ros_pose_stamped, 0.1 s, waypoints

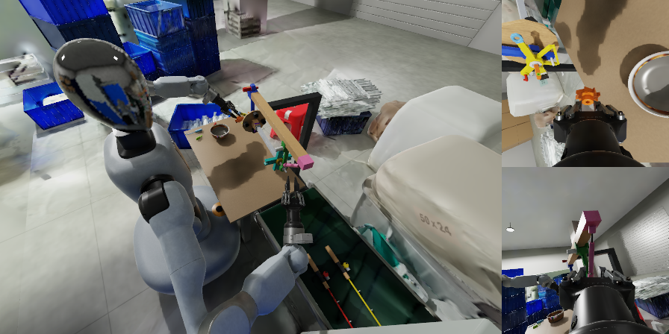R 452 -245 668, 47 80 37, 88 -40 -26, 28. L 534 406 537, 59 -45 -67, -52 43 -74, 28. Camera 75 -585 1304, 32 57 -76, 87 -49 0
right_pose: {position: {x: 0.4523, y: -0.2453, z: 0.6679}, orientation: {x: -0.523, y: -0.206, z: -0.653, w: 0.507}}
right_gripper: {position: 0.0283}
left_pose: {position: {x: 0.5336, y: 0.4062, z: 0.5366}, orientation: {x: -0.394, y: 0.826, z: -0.359, w: 0.184}}
left_gripper: {position: 0.0279}

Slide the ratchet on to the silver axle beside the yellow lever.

right_pose: {position: {x: 0.4530, y: -0.2452, z: 0.6674}, orientation: {x: -0.524, y: -0.206, z: -0.653, w: 0.507}}
right_gripper: {position: 0.0282}
left_pose: {position: {x: 0.5472, y: 0.4101, z: 0.5416}, orientation: {x: -0.444, y: 0.801, z: -0.382, w: 0.125}}
left_gripper: {position: 0.0000}
